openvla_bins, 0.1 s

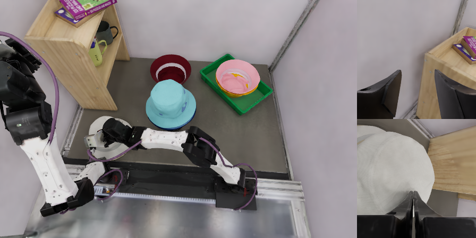R -332 47 890, -81 -6 58, -15 -93 -32, 0. L -472 -186 535, -61 -77 19, 79 -57 21, 50. Camera 958, 0 -47 -88

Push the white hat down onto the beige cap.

129 129 129 128 128 128 0 128 128 128 128 128 128 149
